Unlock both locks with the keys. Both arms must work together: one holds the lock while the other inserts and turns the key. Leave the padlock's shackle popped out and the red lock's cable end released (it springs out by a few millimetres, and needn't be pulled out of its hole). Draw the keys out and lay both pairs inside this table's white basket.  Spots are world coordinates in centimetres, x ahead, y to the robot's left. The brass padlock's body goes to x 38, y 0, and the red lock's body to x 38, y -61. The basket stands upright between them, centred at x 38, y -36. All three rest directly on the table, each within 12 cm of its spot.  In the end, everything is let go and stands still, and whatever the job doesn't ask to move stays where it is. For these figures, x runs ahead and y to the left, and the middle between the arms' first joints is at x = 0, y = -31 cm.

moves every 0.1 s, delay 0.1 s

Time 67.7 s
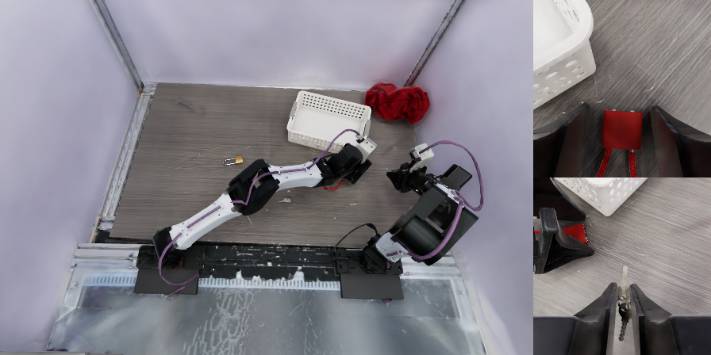C562 R609703367463539584592501540014 L587724382567549556564501423057

L499501499
L499502499
L499501499
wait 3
L499501499
hold
hold
L499495499
L499489499
L499480500
L499471500
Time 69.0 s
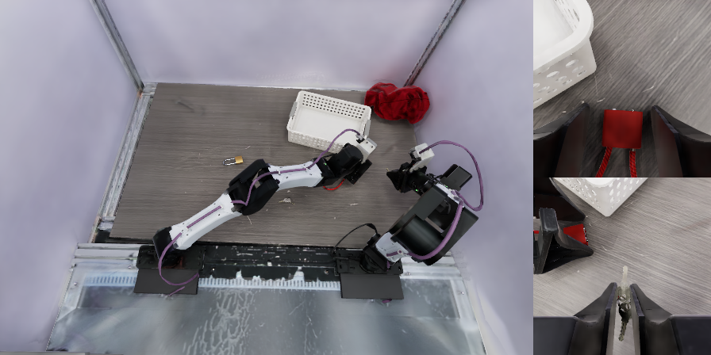C562 R609703367463539584592501540014 L587724382566550556564501423057

L500462500
L502453501
R484501497500494501500 L492447502502502496500
R469502494501489501500 L483443503503504494500
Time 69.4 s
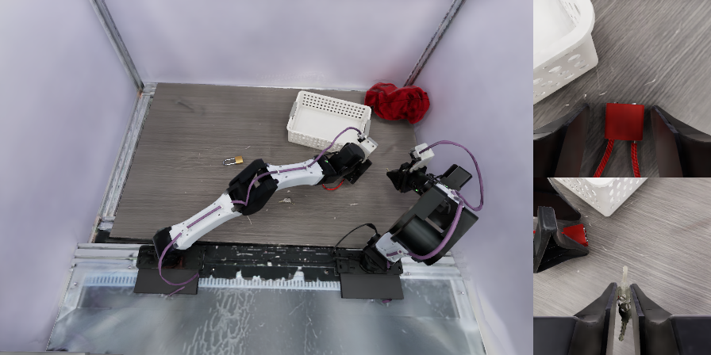C562 R609703367463539584592501540014 L586723381564554555564503423057

R456503492501484501500 L474442503503506493500
R447504488501482502500 L471441505505507490500
R442508484499481504500 L469442512507507487500
R442510482498481505500 L465449513507507487500
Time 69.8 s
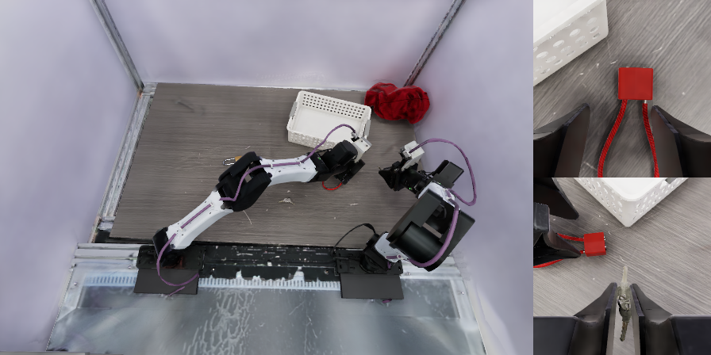C562 R599702367454538580586496551014 L576720378563559551561503421057

R442510482498480505500 L465455511507508487500
R443510481498481505500 L466458508507509487500
R444510481498481505500 L467459507508510487500
R445509481498481505500 L468458506508510487500
